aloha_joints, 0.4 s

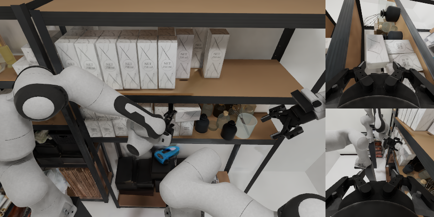R joints 41 -79 -70 -104 -21 56 -141, 180 -621 321, -1 77 -64, 100 0 -1, 85. L joints -42 17 -18 -129 147 130 -111, 399 -257 156, 80 -57 -19, -14 13 -98, 85. Camera -326 -200 869, 75 1 -66, 1 -100 0
[-0.735, 0.300, -0.321, -2.249, 2.572, 2.264, -1.935, 1.00, 0.718, -1.377, -1.221, -1.818, -0.367, 0.980, -2.468, 1.00]

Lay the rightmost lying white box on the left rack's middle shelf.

[-0.740, 0.376, -0.312, -2.192, 2.626, 2.199, -1.971, 1.00, 0.718, -1.377, -1.221, -1.818, -0.367, 0.981, -2.469, 1.00]
